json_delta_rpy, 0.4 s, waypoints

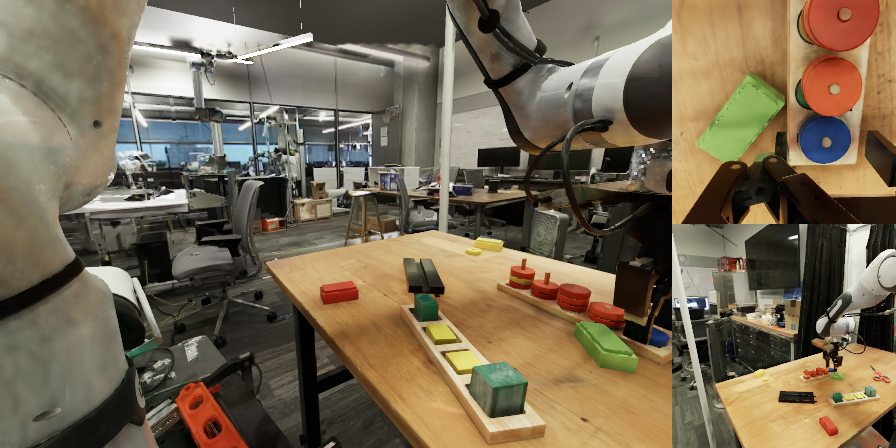R 553 -317 27, 0 0 -100, 94 -35 0, 56. Camera 63 -300 237, 63 75 -21, 76 -65 -3

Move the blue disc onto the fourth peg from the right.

{"arm": {"position": {"x": -0.9, "y": 2.1, "z": -0.3}, "rotation": {"roll": 0.0, "pitch": 0.1, "yaw": 0.0}, "grip": 0.70}}
